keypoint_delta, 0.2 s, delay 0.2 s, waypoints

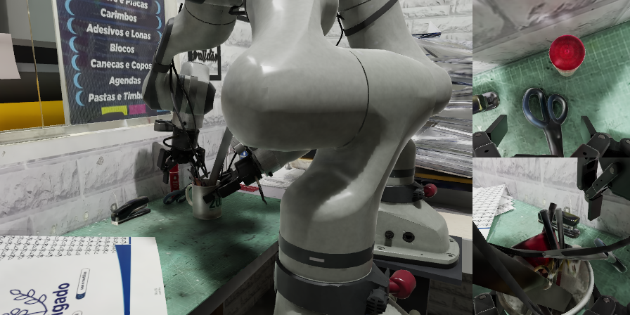R -90 308 986, -87 47 -11, -12 0 99, 82. L -174 292 1072, -18 98 10, 77 8 64, 87. Camera 372, 0 20 98, 100 0 0

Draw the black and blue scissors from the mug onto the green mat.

R500499499495502541506502462 L497511503504499504497500497
